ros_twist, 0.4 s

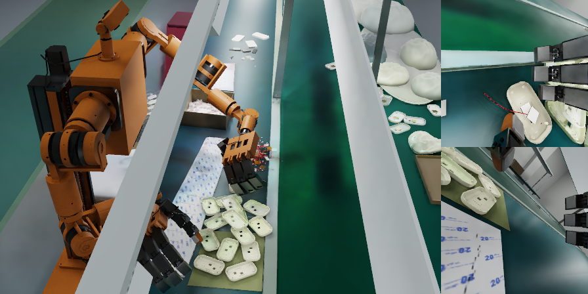R 330 -432 100, 79 -1 -61, 29 89 35, 114, tips -129 -30 147, -226 -162 111, -204 -195 108, -177 -221 95. L 467 19 27, 37 12 -92, 63 -77 15, 50, tips -131 57 132, -152 123 126, -117 141 127, -93 166 117. Camera 548 -1558 1271, -9 82 -56, 99 11 0

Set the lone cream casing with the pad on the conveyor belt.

right_twist: {linear: {x: 0.000, y: 0.000, z: 0.000}, angular: {x: 0.00, y: 0.00, z: 0.00}}
right_gripper: {position: 0.114}
right_thumb: {thumb_x: 0.000, thumb_y: 0.000, thumb_z: 0.000}
right_index: {index_x: 0.000, index_y: 0.000, index_z: 0.000}
right_middle: {middle_x: 0.000, middle_y: 0.000, middle_z: 0.000}
right_ring: {ring_x: 0.000, ring_y: 0.000, ring_z: 0.000}
left_twist: {linear: {x: 0.021, y: 0.005, z: 0.075}, angular: {x: -0.01, y: -0.01, z: 0.00}}
left_gripper: {position: 0.049}
left_thumb: {thumb_x: 0.000, thumb_y: 0.000, thumb_z: 0.000}
left_index: {index_x: 0.000, index_y: 0.000, index_z: 0.000}
left_middle: {middle_x: 0.000, middle_y: 0.000, middle_z: 0.000}
left_ring: {ring_x: 0.000, ring_y: 0.000, ring_z: 0.000}
